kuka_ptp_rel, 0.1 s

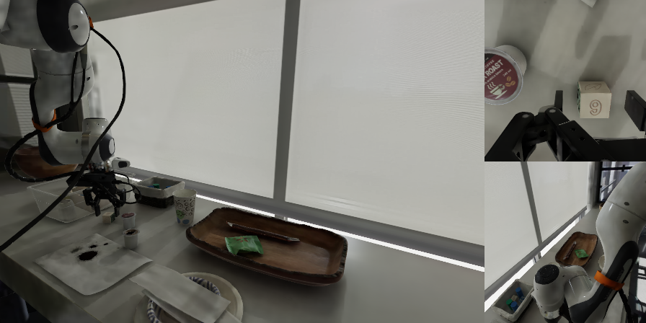R joints 28 36 9 -113 -14 151 16, 490 381 32, 4 2 -100, -51 86 0, 65. Camera 0 -457 445, 84 48 -23, 50 -86 4

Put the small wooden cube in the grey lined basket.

; hold
